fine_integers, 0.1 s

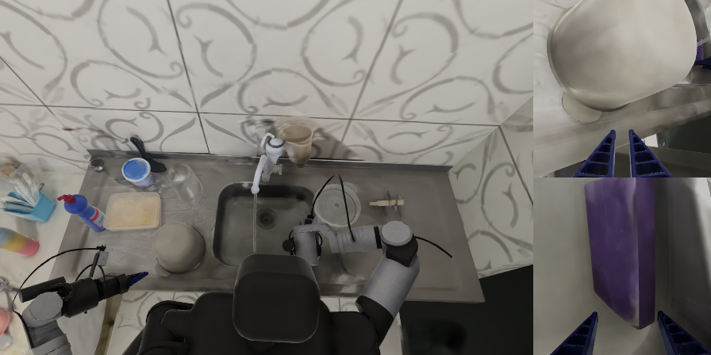R 319 -163 -35, 29 -13 -95, -21 -98 7, 53. L 172 390 116, 52 -60 -61, -12 -76 64, 14. Camera 0 1 1128, 48 0 -88, 4 -100 2
31932,-16315,-3509,29924,-2954,4613,5332,17244,39010,11596,23247,1000,7073,1403

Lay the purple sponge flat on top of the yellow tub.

32141,-16371,-3900,29918,-2948,4613,5358,17255,39000,11606,23242,1002,7076,1457
